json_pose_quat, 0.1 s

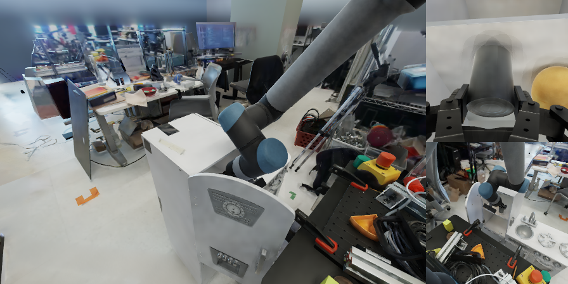R 612 123 306, 61 -7 -79, 11 99 0, 41. Camera 311 462 783, 59 -57 -57, -70 -72 0
{"arm": {"position": [0.612, 0.123, 0.306], "rotation": [0.321, 0.051, 0.945, -0.018], "gripper": 0.041}}

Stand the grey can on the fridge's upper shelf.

{"arm": {"position": [0.618, 0.122, 0.297], "gripper": 0.001}}
